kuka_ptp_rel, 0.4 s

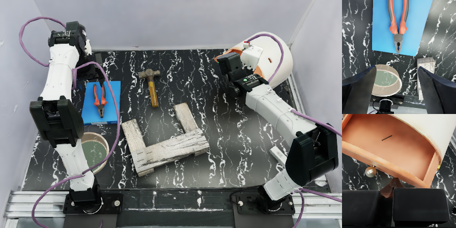R joints 26 91 74 -30 45 35, 406 -225 212, 75 -43 -50, -48 -88 3, 0. L joints 4 114 116 -77 -3 -8, 399 336 186, 27 7 -96, 24 -97 -1, 72. Camera -172 33 944, 50 0 -86, 1 -100 0

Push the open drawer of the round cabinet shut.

R: PTP_REL {A1 -5.35, A2 1.67, A3 1.15, A4 3.41, A5 -4.10, A6 -4.22}
L: GRIP(72.0)
